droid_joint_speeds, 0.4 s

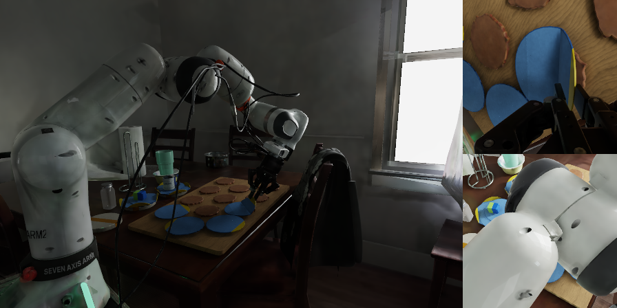R joints -9 51 7 -72 9 92 116, 610 14 66, -48 27 -83, 71 -43 -55, 18. Camera -123 -622 437, 69 69 -21, 70 -71 -4

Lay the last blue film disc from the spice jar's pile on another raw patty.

[0.00, -0.04, 0.02, 0.08, -0.01, -0.09, -0.04, 0.44]
